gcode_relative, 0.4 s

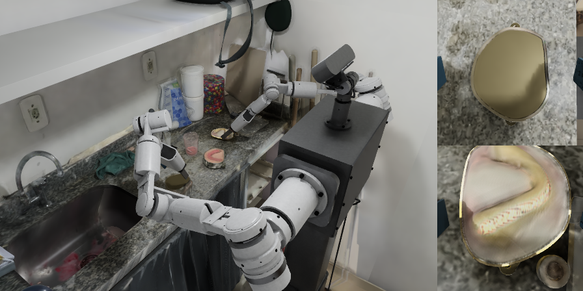R 604 -397 38, 63 10 -77, 17 -99 1, 94. L 540 52 115, 5 -48 -88, -100 -3 -4, 94. Camera -210 805 948, 48 -67 -56, -81 -59 0

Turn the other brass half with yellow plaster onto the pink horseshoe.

T1 G91 G1 X-14.5 Y3.1 Z-11.4 A0.1 B-0.2 C-0.1 S94.0
